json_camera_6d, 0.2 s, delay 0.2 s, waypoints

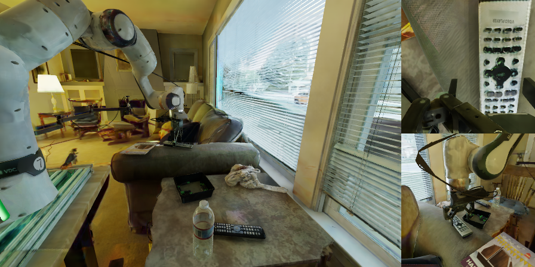R -147 67 1018, -2 97 25, 22 -24 95, 80. Camera 520, 2 -96 -28
{"arm": {"position": [-0.147, 0.067, 1.018], "rotation": [-0.975, -0.077, 0.209, 0.221, -0.240, 0.945], "gripper": 0.080}}

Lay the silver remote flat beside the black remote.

{"arm": {"position": [-0.140, 0.072, 1.031], "rotation": [-0.980, -0.067, 0.188, 0.199, -0.269, 0.942], "gripper": 0.076}}
